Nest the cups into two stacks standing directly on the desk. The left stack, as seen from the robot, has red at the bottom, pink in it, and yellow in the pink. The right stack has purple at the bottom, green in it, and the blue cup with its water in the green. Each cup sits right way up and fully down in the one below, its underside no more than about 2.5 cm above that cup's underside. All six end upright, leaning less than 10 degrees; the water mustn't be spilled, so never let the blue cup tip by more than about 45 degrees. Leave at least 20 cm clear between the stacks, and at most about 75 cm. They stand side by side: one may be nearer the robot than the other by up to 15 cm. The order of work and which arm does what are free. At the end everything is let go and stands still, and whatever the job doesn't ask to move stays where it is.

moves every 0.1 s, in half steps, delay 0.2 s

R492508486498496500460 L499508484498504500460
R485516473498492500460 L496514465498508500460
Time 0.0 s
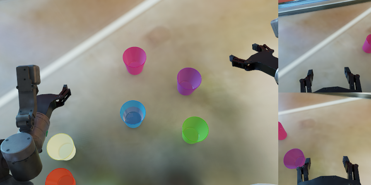C568 R573676354462559571589501546072e597664232 L441677326496559581600499506073e438664198

R475524459496484499467 L492524446496514499467
R471530450494480499486 L490530435494518499486
R479526460496486497495 L489524447494514501495e442448441
R479526460494484499500 L490524445494516501500e439438444
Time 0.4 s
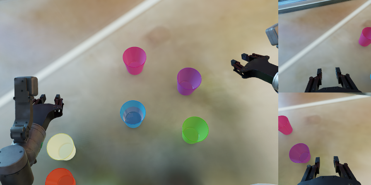C568 R569680347455561565584502555027e599663228 L440680317504560580600498496029e432659189

R472526452494478499500 L489528437494522501500
R479526460494482497500 L488530441492520501500
R477528457492480499500 L488528441490520498500
R472528452492476499500 L490530435490524498500
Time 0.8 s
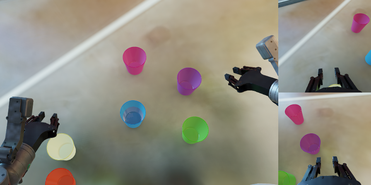C568 R564685339449564558577504564027e603661224 L439685306515563576598497483028e422646178

R483526462494482499500 L487526449494518501500
R481526462494482499500 L487528447494518501500
R476530455492478499500 L491528437492524499500
R481524462494482499500 L487526447492518499500
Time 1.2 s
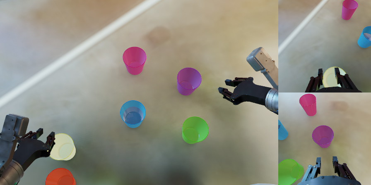C568 R559689331441566547566506575027e607659222 L438689296528565570594495467028e416635171

R481524462494482497500 L487526447492516501500
R476528455494480499500e533478496 L490528441492520499500
R478528455494482499500e535478496 L490528441492518499500
R493522474494490497500 L490518466496510501500
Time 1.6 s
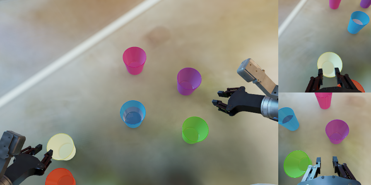C568 R554693323435567536555509583027e611657222 L437694284539568562588491454028e414627167

R491516480496492497500 L493512472498506500500
R488514477498492500500 L495512471498508500500
R486514475498492500500 L494516468496506499500
R490514478498494500500e519486497 L494512475498506500500
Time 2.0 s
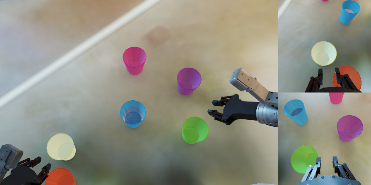C568 R552697318434569530549510586027e615654221 L436697277543569558585490448028e414623164

R491510482498494500500e520484500 L495508481
R495510485 L497508485498502500500
R494506489498496500500 L499506486498504500500
R494506489 L497506485
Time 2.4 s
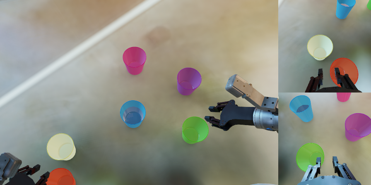C568 R550699315433570526546511588027e617653221 L435699273545570555583489445028e414621163

R494506489500496500500 L496506487498504500500
R494508489e512492502 L496506487
R497504493e513490504 L497504493
R501502494 L499502496
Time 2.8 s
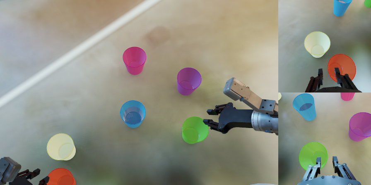C568 R549700313432569525544511589027e618652220 L435700271547570554581489443028e414621163

R498500498
hold
hold
hold
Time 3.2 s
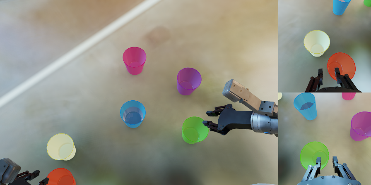C568 R549700312433570524544511589027e619651221 L435700270547570553581489443028e414621163

hold
R493516505500498500500 L505516505
R486528508 L510528510
R486530510 L512530512
R488524508 L510524510
R491520506 L507520507
R493516505 L505516507
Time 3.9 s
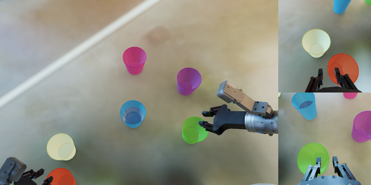C568 R546705313432570524543511589027e618653222 L437705272547570553582488443028e413623165

R493514505 L505512507
R495514505 L505512507
R495512505 L503512507
R495512505 L503512505
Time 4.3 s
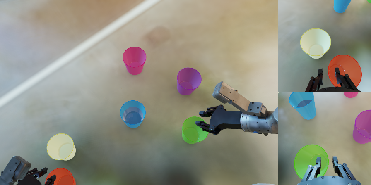C568 R545708314432570524543511589027e616654223 L438708273547570553582488443028e412624167

R495510503 L503508505
R498506502 L502504502
hold
hold
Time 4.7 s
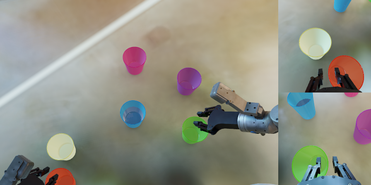C568 R544710315432570524543512589027e616655224 L438710274547570553581488443028e412625168

hold
R500500502498500498473 L500500502500500502472
R500500502498500498473 L500500502500500500472
R500498500500500500485 L502498500500502500484
hold
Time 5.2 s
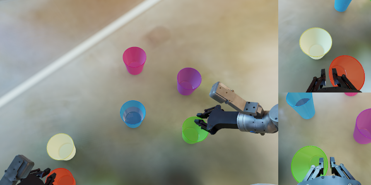C568 R544710315433570524544512589004e615655224 L438710274547570553582489443004e412625168

R500492498 L500490500
R498484500 L500480500
R500468502 L500452500
R501452504 L502428500
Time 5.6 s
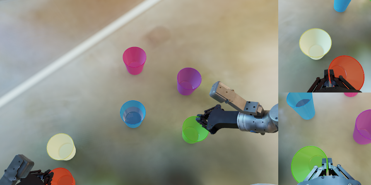C568 R544709315433570524544512589004e616654225 L438708274547571553581489443004e412624167

R500440520 L506410513
R500436535 L508402522
R498438546 L518410546
R499442551502502500497 L527424566
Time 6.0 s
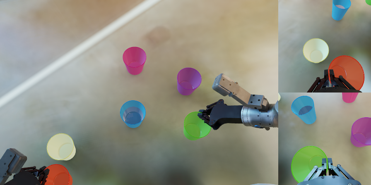C568 R544698318433571523544513589004e617654229 L439691276547571552581488443004e411621167

R498450546 L529450574
R498460542 L530474571
R499466538502502500497 L529486564
R499468540 L527494564
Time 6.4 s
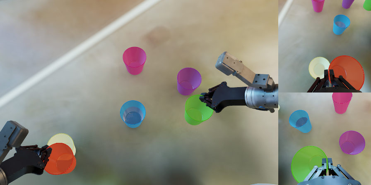C568 R544688327433570524544512589004e618653238 L445681289547570553581488443004e405621176

R499468540e512482547 L527502566
R499468540e516478548 L525504564
R504480545500504498497 L523514563
R499488549 L525526564
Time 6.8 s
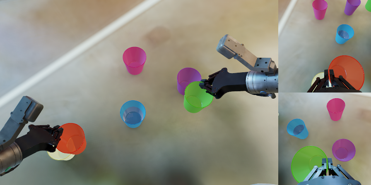C568 R543682334433570525545512589004e618652246 L451682302547571552581488443004e400623191

R499490549 L528528560
R498500546 L527536552
R497508548 L522546547
R498512544e495488536 L519548538
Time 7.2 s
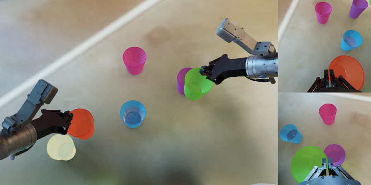C568 R543681344433570526546511588004e618650254 L455688313547571553581490443004e402634202

R499506528e502488523 L514528525
R504506523500502498497 L511524518
R500508522 L509526520
R500508522 L509526516
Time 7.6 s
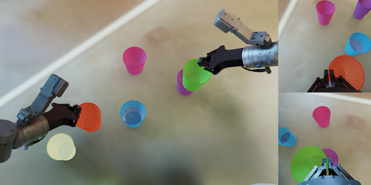C568 R543682350433570526546512588004e616648260 L458696319547571553581489443004e406640208

R499506518 L507520516
R499504516 L506518511
R498504512 L504514509
R498504510 L505510507
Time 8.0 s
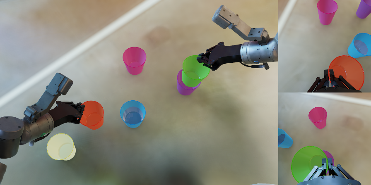C568 R543684354434570527547511588004e615648262 L459701322547571553581489443004e408643210

R499504508e505492507 L504510509
R501504508e507490507 L504510509
R504504511 L505510507
R502502509 L503506505
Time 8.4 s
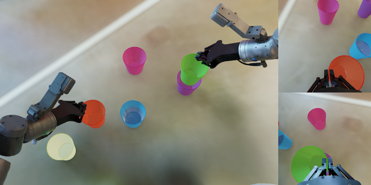C568 R542685355433570526547512588004e615647264 L460703323547571553581489443004e409644212

R501500504 L502502502
hold
hold
hold
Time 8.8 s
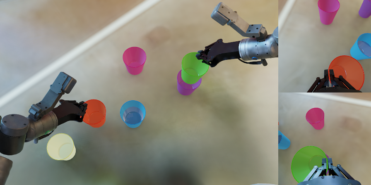C568 R543685356433570526547512588004e614647265 L460704324547571553581489443004e410645213

R500530502500502500497 L502508500
R500556502 L502514500
R501562496496502497497 L502514498
R501552496 L500512498498500502498
R498542498 L500510498
R501538496 L500508500
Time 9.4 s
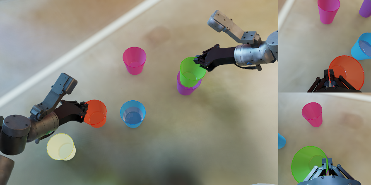C568 R542694357434570527548511587004e612649264 L460706324547571553581489443004e410646213

R500530498 L500506500
R502524498 L500506500
R500520498 L500504500
R502520498 L500504500500500502498
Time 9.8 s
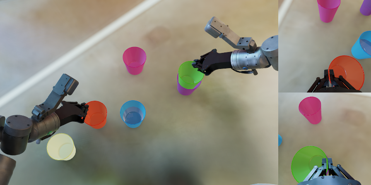C568 R542700357434570527548511587004e611650263 L460707324547571553581489443004e411646213

R500514498
R500514498 L500506500
R500514498 L500512500
R502516498 L500514500
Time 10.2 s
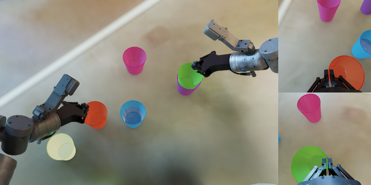C568 R542703357434570527548511587004e610651263 L460708324546572552581490442004e411646213

R502512498 L500510500
R500508498 L498504500
R500504498
R500504498
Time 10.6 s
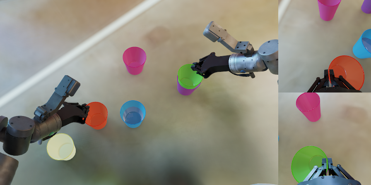C568 R542704357434570527548511587004e610651263 L460710324546572552581490443004e411647214

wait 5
R500498500500500498524 L500500500500500500525
R500498500500500498524 L500498500500500500525
R500480500500500500518 L500482500500500500518
R502464500 L500466500
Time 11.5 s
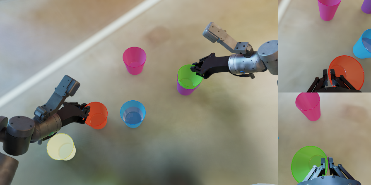C568 R542705357435571527548511587024e610651263 L460710324546572552581490443023e411647214

R487442492502496500500 L509452516
R472428485502494500500 L518444534502500498500
R454442473502490500500 L531460552505498497500
R445462468502486500500 L538482560507498497500
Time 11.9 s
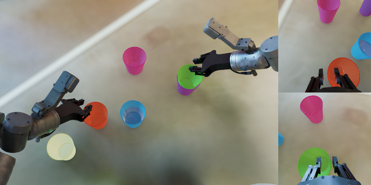C568 R540696354435571525547512588026e612650263 L462702326546572552581489443026e411647216

R447478466500486500500 L535498553
R445484466500486502500 L535498553502498498500
R440490461500484502500 L536498559503496496500
R442494463500486500500 L537498554
